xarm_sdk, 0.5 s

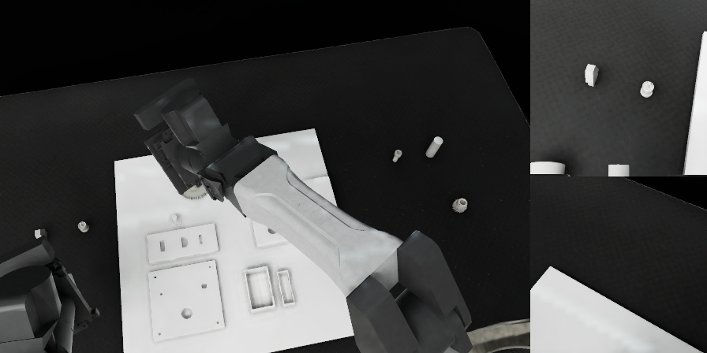R 533 42 79, 65 35 -67, 48 -88 0, 48. L 356 246 68, 73 16 -66, 26 -97 4, 12. Camera 145 -1 763, 44 -10 -89, -22 -98 0
right.set_servo_cartesian([533.4, 42.4, 79.4, 179.9, -47.7, 28.6])
right.set_gripper_position(554)
left.set_servo_cartesian([356.5, 245.7, 67.9, 176.2, -48.3, 17.7])
left.set_gripper_position(136)

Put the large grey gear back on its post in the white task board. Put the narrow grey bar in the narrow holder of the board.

right.set_servo_cartesian([484.5, -55.9, 104.3, 180.6, -49.5, 16.1])
right.set_gripper_position(550)
left.set_servo_cartesian([343.8, 164.7, 87.3, 174.1, -48.4, 14.8])
left.set_gripper_position(0)
